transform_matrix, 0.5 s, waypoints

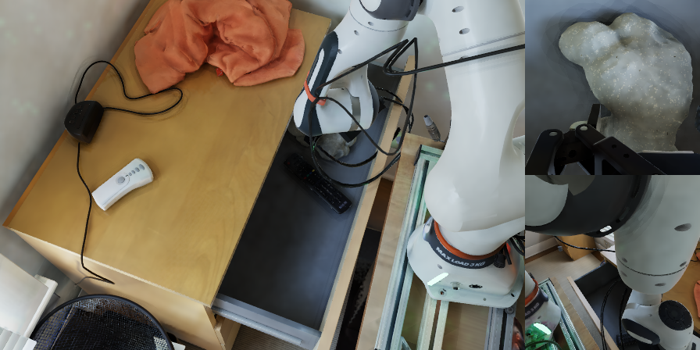R 319 -328 -192, 8 -1 -100, 38 92 2, 88. Camera 226 430 1001, 15 -44 -89, -94 -33 0
matrix: -0.920 0.385 0.080 0.319 0.385 0.923 -0.007 -0.328 -0.077 0.024 -0.997 -0.192; gripper: 0.088

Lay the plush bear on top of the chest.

matrix: -0.922 0.377 0.085 0.323 0.376 0.926 -0.030 -0.334 -0.090 0.004 -0.996 -0.208; gripper: 0.048
